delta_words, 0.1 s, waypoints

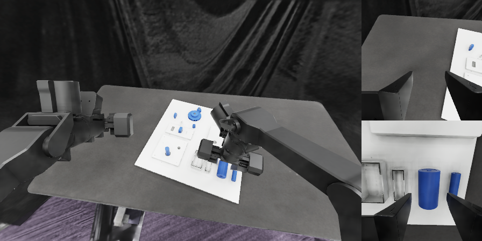R 142 497 215, 1 100 4, 95 0 -32, 46. L -224 362 301, 2 66 75, 100 0 -2, 43. Camera 555, -1 77 64, 100 1 0

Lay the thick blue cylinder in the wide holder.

R left 1 down 18 away 1 tipaway 1 open 1 L right 0 tipaway 0 open 1
